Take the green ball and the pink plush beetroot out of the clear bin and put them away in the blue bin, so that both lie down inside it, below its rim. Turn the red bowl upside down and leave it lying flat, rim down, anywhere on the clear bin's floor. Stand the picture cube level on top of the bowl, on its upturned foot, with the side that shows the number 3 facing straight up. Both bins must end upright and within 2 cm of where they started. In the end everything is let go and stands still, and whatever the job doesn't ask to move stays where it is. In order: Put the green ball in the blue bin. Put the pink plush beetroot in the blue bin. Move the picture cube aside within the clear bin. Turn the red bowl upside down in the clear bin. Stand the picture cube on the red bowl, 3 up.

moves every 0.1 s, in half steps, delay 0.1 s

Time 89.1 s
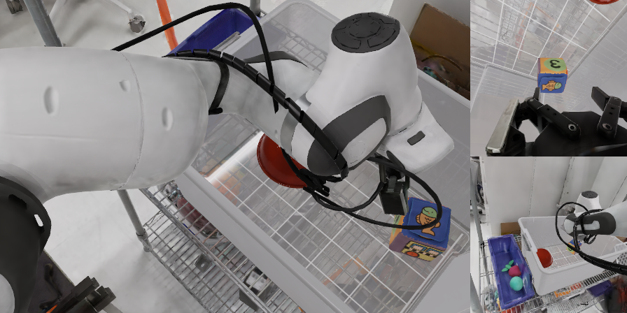C560 R571670334541591493529494596088e449576278

R536514475484522489500
R529516478488514492500
R523518480493510495500
R518516478496508499500
R516514479496508499500
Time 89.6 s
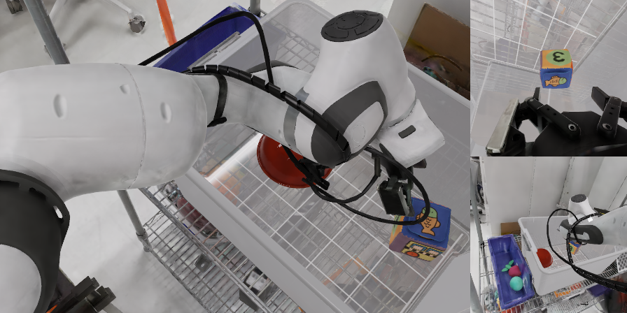C560 R575673333546587483538498592088e449586280

R516512479496506501500
R514506479496506501500
R514502477496506503500
R512498477496506503500
R512496477498506502500
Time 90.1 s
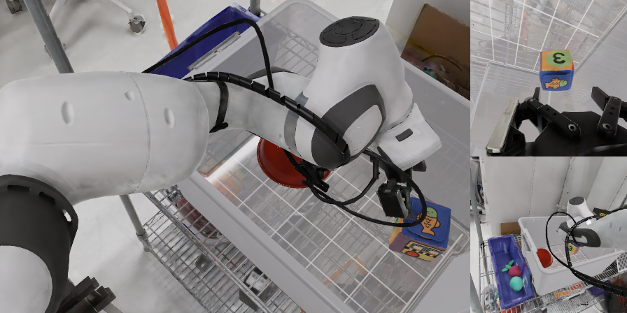C560 R576676333547587481539499592088e450588280

R511496480
R510498478
R509498482
R506500489
R501500496
